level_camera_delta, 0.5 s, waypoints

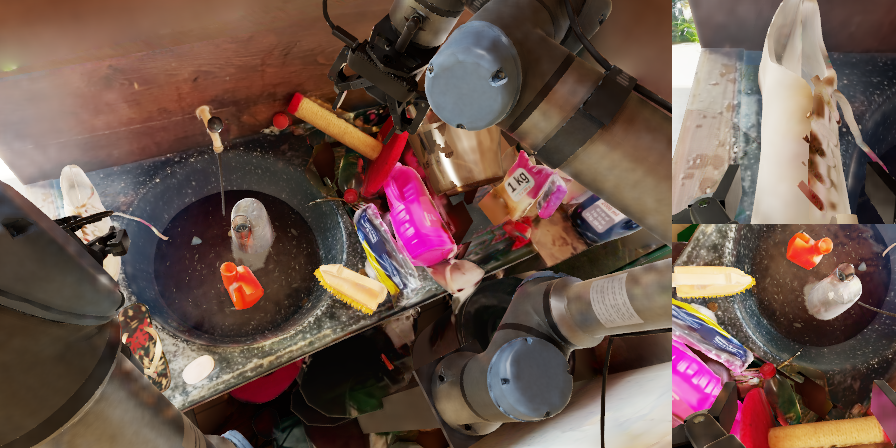R 130 457 436, -15 99 -4, -87 -11 48, 88. L -321 747 338, -24 65 72, 92 -9 38, 81. Camera 794, 17 86 48, 98 -20 0

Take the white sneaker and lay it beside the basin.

R500500500 L508469474500500500499
